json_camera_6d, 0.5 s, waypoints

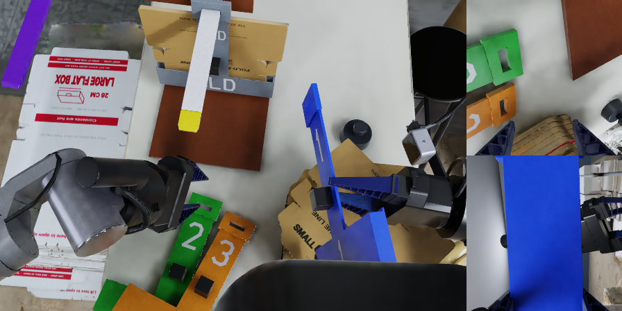R 133 43 631, -97 -24 2, -7 37 93, 54. L -60 63 806, 41 2 91, 30 -95 -11, 49. Camera 891, 0 -36 -93
{"right": {"position": [0.133, 0.043, 0.631], "rotation": [0.224, -0.900, 0.374, -0.074, 0.367, 0.927], "gripper": 0.054}, "left": {"position": [-0.060, 0.063, 0.806], "rotation": [-0.862, -0.316, 0.395, 0.297, -0.948, -0.112], "gripper": 0.049}}

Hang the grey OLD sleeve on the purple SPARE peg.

{"right": {"position": [0.133, 0.043, 0.631], "rotation": [0.224, -0.900, 0.374, -0.073, 0.367, 0.927], "gripper": 0.035}, "left": {"position": [-0.057, -0.040, 0.830], "rotation": [-0.886, -0.377, 0.271, 0.137, -0.770, -0.623], "gripper": 0.050}}
